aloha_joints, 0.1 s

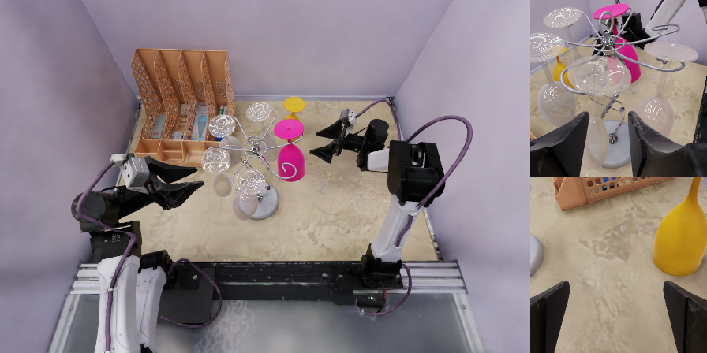R joints -5 119 56 51 -74 -4, 441 -180 114, 35 94 -6, 93 -35 -11, 88. L joints 13 27 29 19 72 -21, 179 173 333, 48 -87 10, -87 -49 0, 35. Camera -112 11 856, 48 -1 -87, -1 -100 0
[0.224, 0.470, 0.513, 0.338, 1.264, -0.360, 0.40, -0.092, 2.074, 0.984, 0.898, -1.300, -0.075, 0.99]

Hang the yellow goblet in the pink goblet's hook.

[0.224, 0.470, 0.513, 0.338, 1.264, -0.360, 0.40, -0.063, 2.228, 1.112, 1.041, -1.228, -0.023, 1.00]
